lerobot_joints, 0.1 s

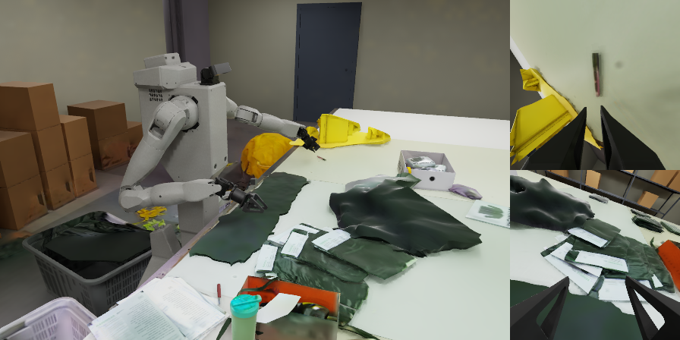R joints 30 -14 2 134 4 -35 1, 442 -228 154, 93 4 -36, 14 -96 25, 89. L joints -10 69 2 -54 -15 13 31, 423 973 69, 38 55 -74, -57 -50 -66, 22. Camera 928 -1651 881, -32 88 -34, 94 34 0
{"right_j1.pos": 30.1, "right_j2.pos": -13.7, "right_j3.pos": 1.5, "right_j4.pos": 133.7, "right_j5.pos": 3.7, "right_j6.pos": -34.8, "right_j7.pos": 0.7, "right_grip.pos": 99, "left_j1.pos": -10.1, "left_j2.pos": 69.3, "left_j3.pos": 1.9, "left_j4.pos": -53.6, "left_j5.pos": -15.3, "left_j6.pos": 12.6, "left_j7.pos": 30.8, "left_grip.pos": 24}

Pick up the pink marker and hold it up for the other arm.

{"right_j1.pos": 30.1, "right_j2.pos": -13.7, "right_j3.pos": 1.5, "right_j4.pos": 133.7, "right_j5.pos": 3.7, "right_j6.pos": -34.8, "right_j7.pos": 0.7, "right_grip.pos": 99, "left_j1.pos": -8.4, "left_j2.pos": 67.3, "left_j3.pos": 2.0, "left_j4.pos": -53.1, "left_j5.pos": -16.7, "left_j6.pos": 14.2, "left_j7.pos": 24.0, "left_grip.pos": 70}
